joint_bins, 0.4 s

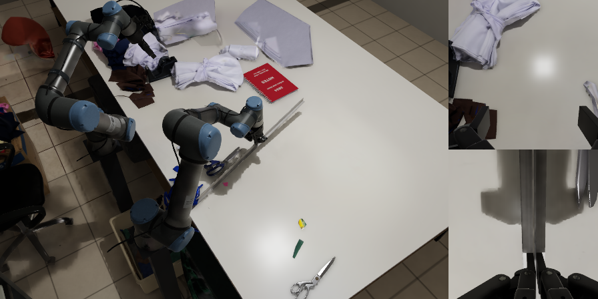R joints -65 -121 -94 -48 88 -170, 669 -143 70, 13 3 -99, -25 97 0, 4. L joints -45 -54 -111 -86 71 41, 371 363 418, 46 -2 -89, 0 -100 2, 88. Camera -142 -1137 1566, 33 54 -77, 85 -53 0

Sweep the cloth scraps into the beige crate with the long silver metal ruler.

136 128 128 128 125 152 0 128 128 128 128 128 128 255
